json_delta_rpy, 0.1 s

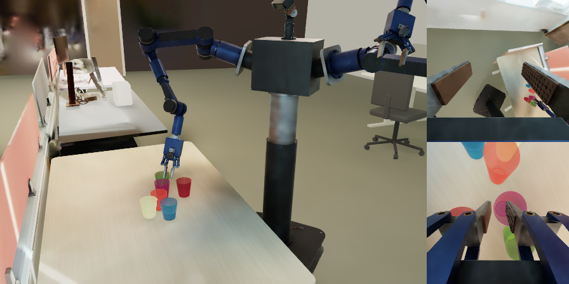R 398 -407 120, 37 0 -93, 33 -93 13, 24. L 287 481 712, 57 -2 -82, 47 -81 35, 75. Base. Head -47 46. Camera 1717 607 893, -81 -47 -34, -50 87 0

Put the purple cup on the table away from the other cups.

{"right": {"position": {"x": -0.9, "y": 0.9, "z": -4.5}, "grip": 0.34}}
